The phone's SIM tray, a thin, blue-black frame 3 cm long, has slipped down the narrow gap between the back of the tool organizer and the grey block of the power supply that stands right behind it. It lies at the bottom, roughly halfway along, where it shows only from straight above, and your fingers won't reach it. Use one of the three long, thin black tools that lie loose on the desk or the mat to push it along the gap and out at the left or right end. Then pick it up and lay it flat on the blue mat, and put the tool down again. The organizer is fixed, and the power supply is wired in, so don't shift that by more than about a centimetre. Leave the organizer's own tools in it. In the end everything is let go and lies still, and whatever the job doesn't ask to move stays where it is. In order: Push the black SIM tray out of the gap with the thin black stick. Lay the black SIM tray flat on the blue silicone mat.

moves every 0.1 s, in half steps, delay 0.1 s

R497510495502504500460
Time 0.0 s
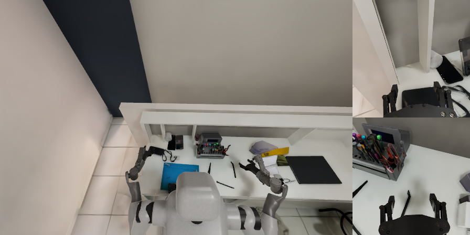C551 R631767350474557578594499533072e610748230 L441770383528527592595503470072e441759244

R496522489504508501460
R489550474507516503467
R484572462511524502486
R475596448515530505495
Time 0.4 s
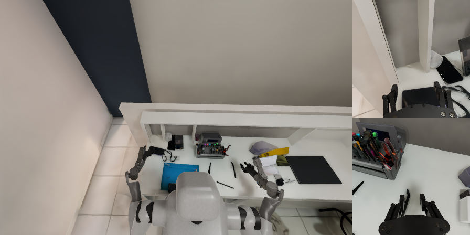C551 R630775346483552584598497522028e597750224 L441770383528527592595503470072e441759244

R472610442518536507500
R473608444514534509500e389482453
R474594450512528508500e431474461
R480568461505518505500
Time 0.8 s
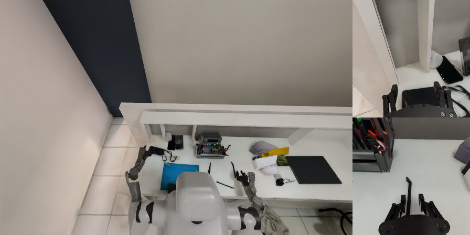C551 R627792337501541591600498500027e576750217 L441770383528527592595503470072e441759244

R485546474501512506500
R494518491e506490487
R497510495e516490487
R497506496
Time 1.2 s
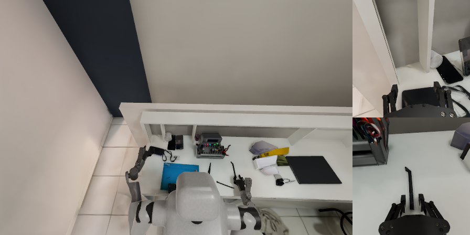C551 R625799333507539592600500492027e571748214 L441770383528527592595503470072e441759244

R498504498
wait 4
R501510504500500500494
R500520510500500500494
R501530516e539502500
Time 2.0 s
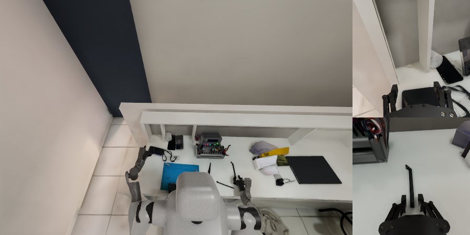C551 R625801333506540592600500493023e573747213 L441770383528527592595503470072e441759244

R500536520e551500500
R496534509
R496522503
R500508502502500500479
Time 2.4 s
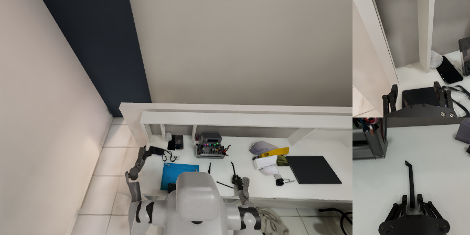C551 R625807336506539592600500493021e580748214 L441770383528527592595503470072e441759244

R500506500500500500479e533488489
R500506500498500500490e532488487
R495506497498498498492
R496494501498500500492
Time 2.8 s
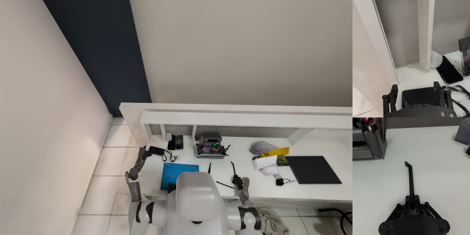C551 R625807336507538592600499493009e583747213 L441770383528527592595503470072e441759244

R497482505498500500492
R501456514
R505434524e528484486
R504442522e534484487
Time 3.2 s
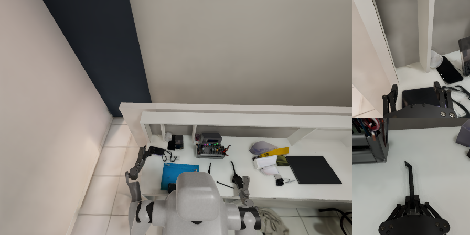C551 R625800338507540592600500492009e584746212 L441770383528527592595503470072e441759244

R499462515
R497482507
R501488504
R502494502
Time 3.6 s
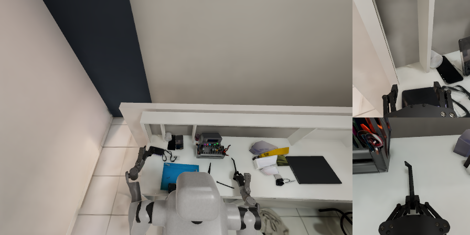C551 R624796340506539592600500493009e587744210 L441770383528527592595503470072e441759244

R502496502
R504496501
R504496501
hold
hold
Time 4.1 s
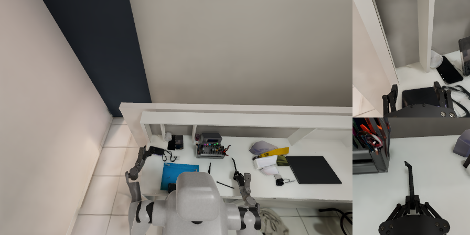C551 R625795340507539592600500493009e587744210 L441770383528527592595503470072e441759244

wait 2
R502488508501498494492
R503478514502496489492
R506454529505492475492
R513434542509490462492
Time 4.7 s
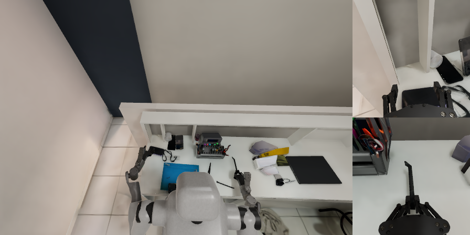C551 R626792342508538592600493495009e589744211 L441770383528527592595503470072e441759244

R508404562512486449492
R506388572512482438492
R496388574512478438492
R491398567511478441492
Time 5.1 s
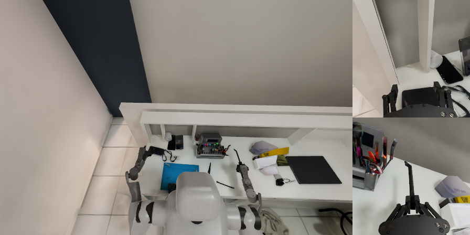C551 R629770356511526596586449504009e599743215 L441770383528527592595503470072e441759244

R486424552507480452492
R483444538503482465492
R487466525501488475492
R489476518500492482492
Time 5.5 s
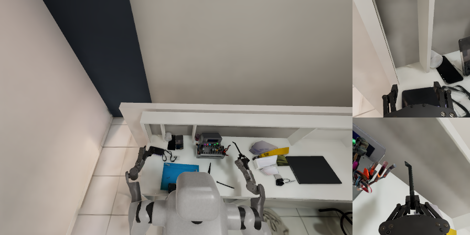C551 R626758363506521598569428511009e609742219 L441770383528527592595503470072e441759244

R481470526499486474492
R468458535498478462492
R448448547495464446492
R431448552491454433492
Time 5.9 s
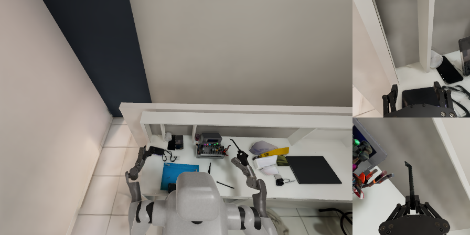C551 R621751369498522598547414520009e619737225 L441770383528527592595503470072e441759244

R415450554487446425492
R406460549485442423492
R405468545489440423492
R411474544489440423492
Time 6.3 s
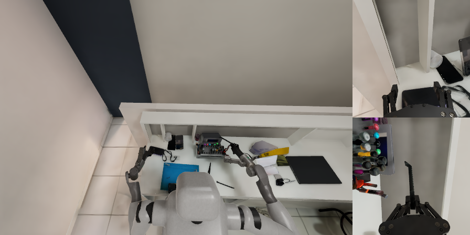C551 R603743379476538589486408536009e639722242 L441770383528527592595503470072e441759244

R428482537491448434492
R449478533494456440492
R457478531498466458492e479562580
R459468531503474473492e479550567
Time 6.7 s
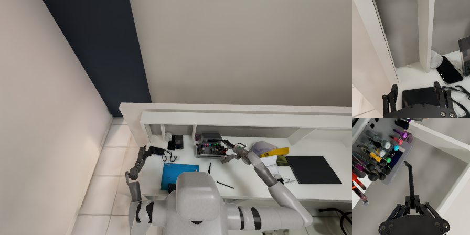C551 R589742384468558575437428529009e646709262 L441770383528527592595503470072e441759244

R470478522502480479492
R475488517500482482492
R462492524498470470492
R451492530495458456492
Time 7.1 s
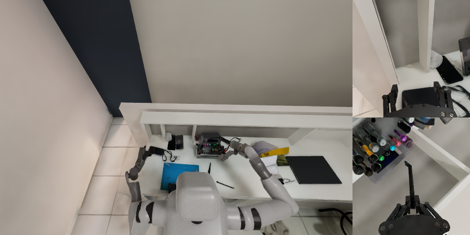C551 R582740388467567567418445514009e640716277 L441770383528527592595503470072e441759244

R446484535498456458492
R450484536498458460492
R464490525498472470492
R475490519498482482492
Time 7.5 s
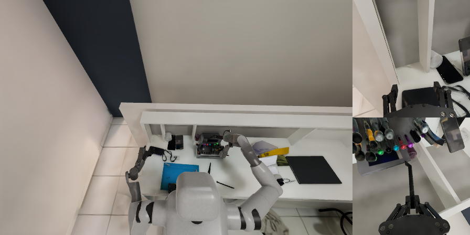C551 R574740393470577557405469492009e633717293 L441770383528527592595503470072e441759244

R490496510498492492492e498474519
R495498505e507480505
R504500501
R502500502
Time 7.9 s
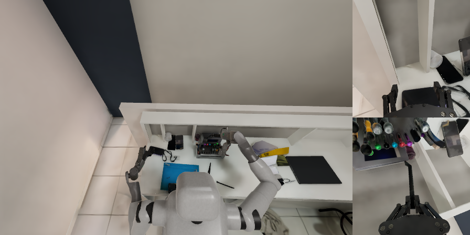C551 R571739394471579554404474486009e632714298 L441770383528527592595503470072e441759244

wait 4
R500514508496500501492
R499528516492500502492
R493552526484498501492
R493566534480498502492e471492540
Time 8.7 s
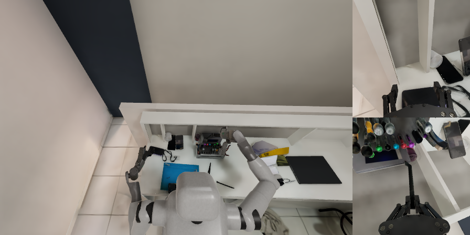C551 R572743397471581551404473488009e630714300 L441770383528527592595503470072e441759244

R491576528482500502492e476494531
R500578520485500499492
R498586509492500500492
R498592502
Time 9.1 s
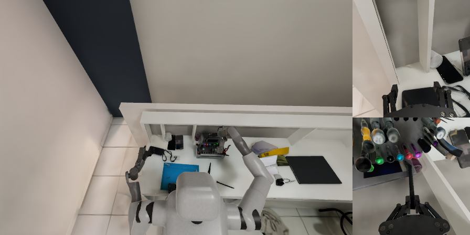C551 R571758402470586542405472490009e625715305 L441770383528527592595503470072e441759244

R497596495e498518492
R496594493e501512494
R517572495
R527548495
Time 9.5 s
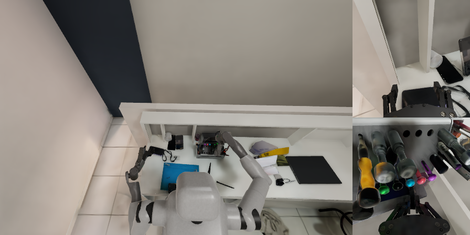C551 R571775403470586542405471490009e625718304 L441770383528527592595503470072e441759244

R550524496
R566512495
R578506495e529470484
R578504495e528466486
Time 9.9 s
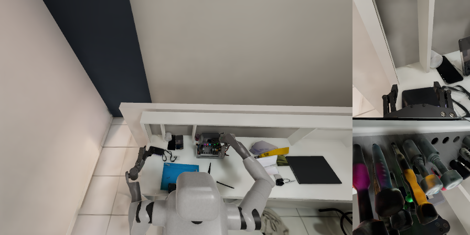C551 R581779402469586541405470490009e627718301 L441770383528527592595503470072e441759244

R587504497
R583504496
R582504494
R582504494
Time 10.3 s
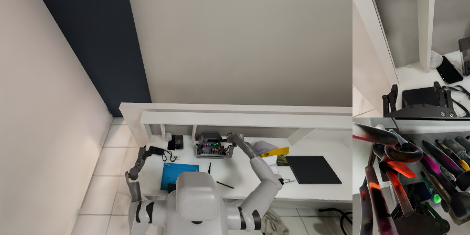C551 R597780401469586541405471490009e632712298 L441770383528527592595503470072e441759244

R583504496
R583504496e510470500
R582504494e509470502
R589502495
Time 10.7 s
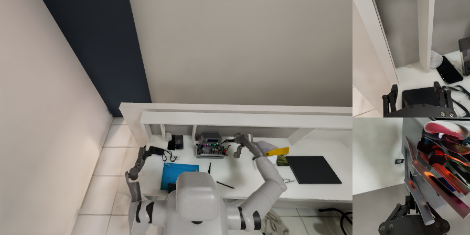C551 R612780401469585541405470490009e635708296 L441770383528527592595503470072e441759244

R585502495
R583502496
R569502497
R551502500
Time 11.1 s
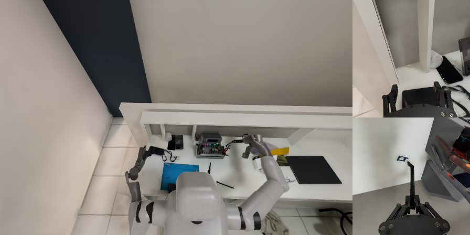C551 R629780400470586541405471491009e635704297 L441770383528527592595503470072e441759244

R521490502
R504476501
R494468501
R494466501
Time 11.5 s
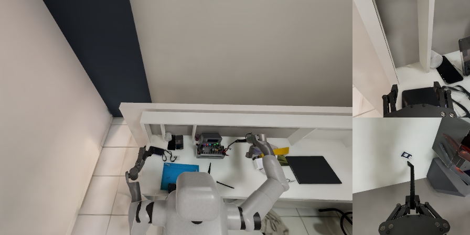C551 R634777399470586541405471491009e635703298 L441770383528527592595503470072e441759244

R495478503
R496490503
R496498501
R496498501
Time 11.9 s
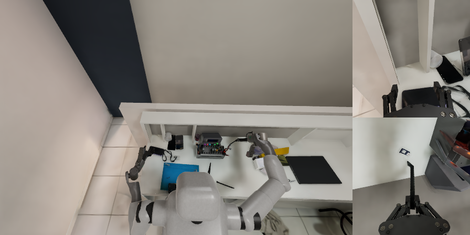C551 R633774400470586541405471491009e636701297 L441770383528527592595503470072e441759244

R496498501
R496498501
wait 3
R504488489498500502492
R507476476
R513478471499518515492
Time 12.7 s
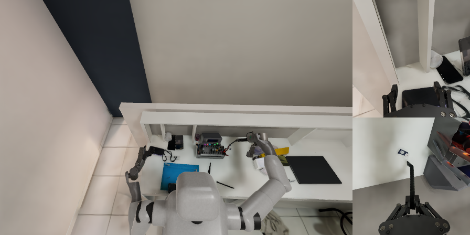C551 R633772398469586540405470491009e637701295 L441770383528527592595503470072e441759244

R512486469500534529492
R518508456496550544492
R520518449493564556492
R527532440486572564492
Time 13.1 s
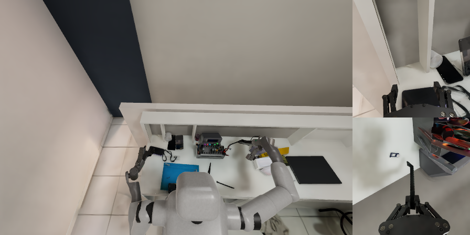C551 R635769392461577550417447517009e642703285 L441770383528527592595503470072e441759244

R531540433481578569492e525490420
R532550426474580574492e520484425
R533562418469582580492e517484431
R528562423471570571492e511486445
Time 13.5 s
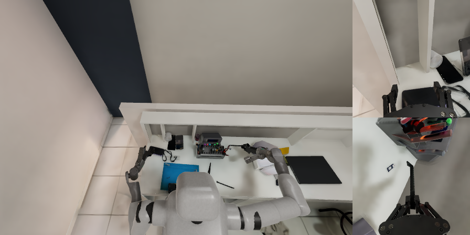C551 R639772384455563564465422552009e646702272 L441770383528527592595503470072e441759244

R522560428473558560492e508488458
R514548448480534534492
R504530471487516519492
R501524475490518522492
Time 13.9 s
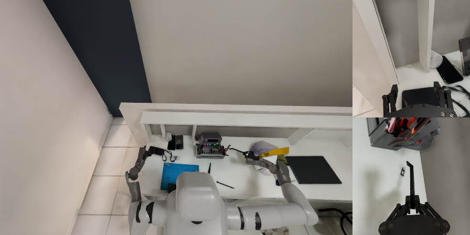C551 R643780374457556571515427567009e647700264 L441770383528527592595503470072e441759244

R504528471489524529492
R505542452483536546492
R502550440478546562492
R502562426473548571492
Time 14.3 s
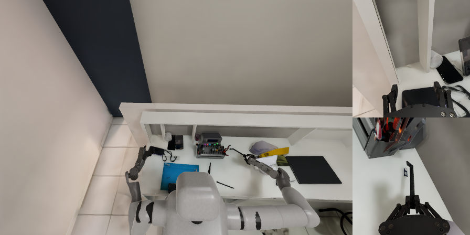C551 R644784368458548577551442564009e647701262 L441770383528527592595503470072e441759244

R501564422474550576492
R503564432478542564492
R498558441480534553492
R499560464488520533492
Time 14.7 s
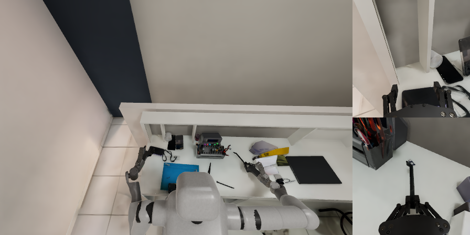C551 R645794356463539584589488544009e647704261 L441770383528527592595503470072e441759244

R497574476493508514492
R498560488497504505492
R498542492
R501524496498500500516e493524495
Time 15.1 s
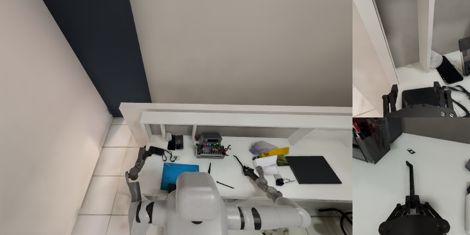C551 R645804353465539585592499538009e645711261 L441770383528527592595503470072e441759244

R499512496498500500516e496514493
R504504497500502500512
R500506498
R498504498
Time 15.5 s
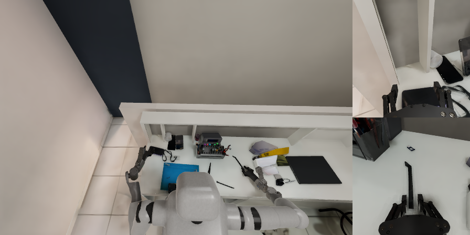C551 R645806352465539585592499538023e644714261 L441770383528527592595503470072e441759244

R500504498
R500504498
hold
hold
hold
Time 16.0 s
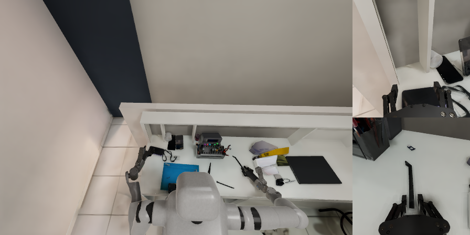C551 R645807352465539585592500538023e645713261 L441770383528527592595503470072e441759244

hold
R498482502
R498464502
R491454526493494495500
R482456551486488491500
R469456598480484484508
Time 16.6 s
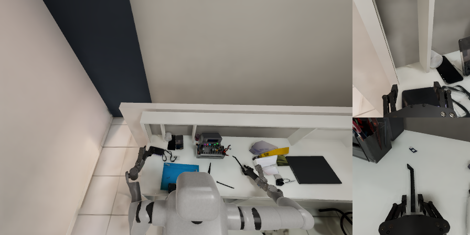C551 R643802354464545582591499541023e646708261 L441770383528527592595503470072e441759244

R458468625473478479508
R450470647469478478505
R452480650462480475500
R458484639467484478500
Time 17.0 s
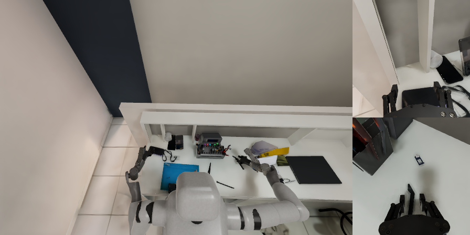C551 R635801375462571559583498556031e644709271 L441770383528527592595503470072e441759244

R464486625469488480500e428538643
R478496582476492484500e436522611
R478486562491498496500
R501496524495500497500
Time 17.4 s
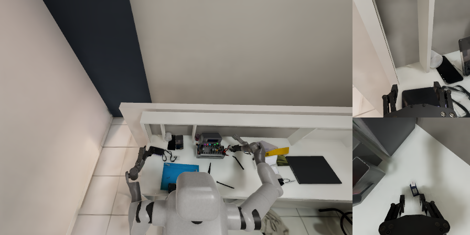C551 R629801395468586540577500563031e633716294 L441770383528527592595503470072e441759244

R500498508
hold
hold
hold
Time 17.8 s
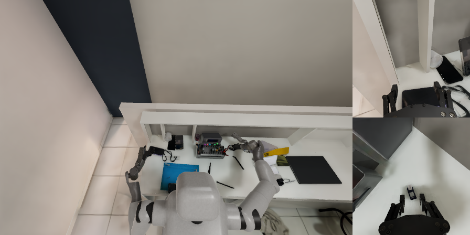C551 R629801397468586539577500563031e630717299 L441770383528527592595503470072e441759244

R498510502
R495520505500498498500
R491532506
R489540508500496500500
R495532503
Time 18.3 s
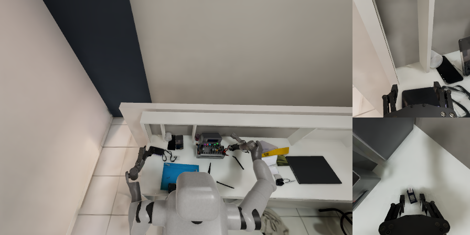C551 R627805398468587539576499564031e627718301 L441770383528527592595503470072e441759244

R498520500
R500510500498502500476
R500510498498500498476
R501508496498500498487
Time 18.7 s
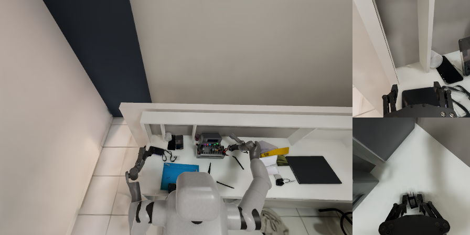C551 R627808399467586539576500565018e624719304 L441770383528527592595503470072e441759244

R501506496500500498493
R506488491500500498493
R511472484498500500493
R514458487
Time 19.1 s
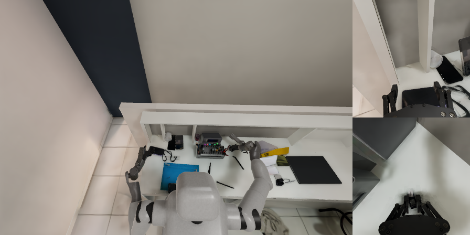C551 R627807398468587538576499565015e626719302 L441770383528527592595503470072e441759244

R509452492
R504466499
R500484502
R498494502
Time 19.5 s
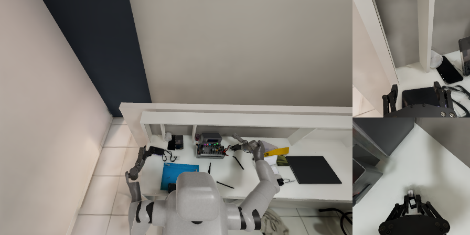C551 R629801396468587538576500565015e631716298 L441770383528527592595503470072e441759244

R500496502
R500496502
R500496502
R500496502
hold
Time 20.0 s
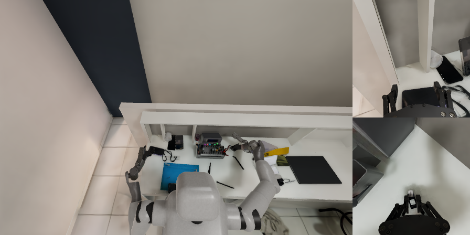C551 R629801396468587538576500565015e631716297 L441770383528527592595503470072e441759244

hold
R495496485
R490492469498498498490
R478488431493496497490
R464480403491494496490
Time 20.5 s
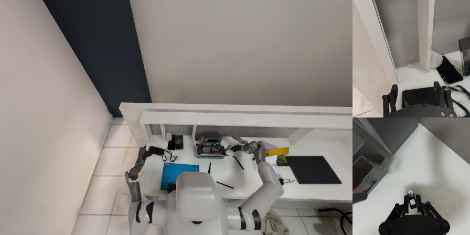C551 R627799392468587537576500565015e635714292 L441770383528527592595503470072e441759244

R454482391491492496490
R441486398493494497490
R449494427493496497490
R464498452496496499490
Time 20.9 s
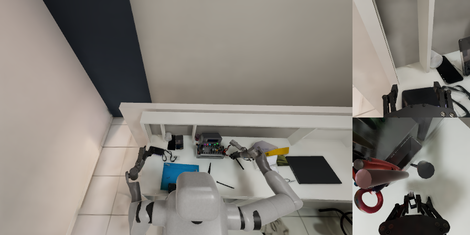C551 R618795372470590531574501567015e644707277 L441770383528527592595503470072e441759244

R455496460498496500490
R445498450
R409500445498496498490
R386502439e500512480
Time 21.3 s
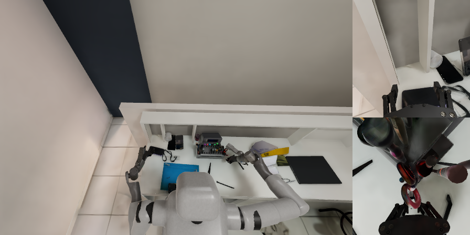C551 R608794363470591530573502568015e645705271 L441770383528527592595503470072e441759244

R363502448500492502490e494530491
R358508453501492504490
R354510462501494506490
R353508468501494506490
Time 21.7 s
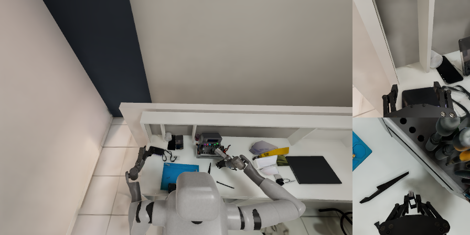C551 R583795354470591530572501570015e644711271 L441770383528527592595503470072e441759244

R352506472503494505490
R350506475505494505490
R350508473503494505490
R350508473503494505490
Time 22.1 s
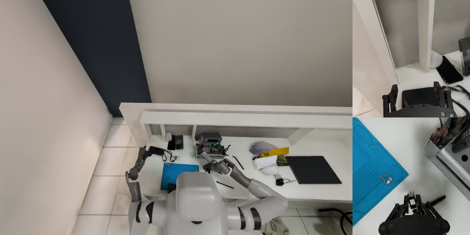C551 R554797350468589532570500571015e635726277 L441770383528527592595503470072e441759244

R350508473503496505490
R349510471501496506490
R371512475501496506490e413562523
R391514477e427540525
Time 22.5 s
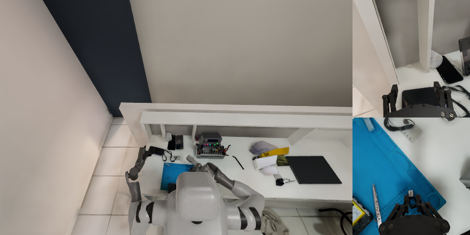C551 R526798345465587534568499573015e618744282 L441770383528527592595503470072e441759244

R436532486
R466548493
R493544497
R495528497e509482523
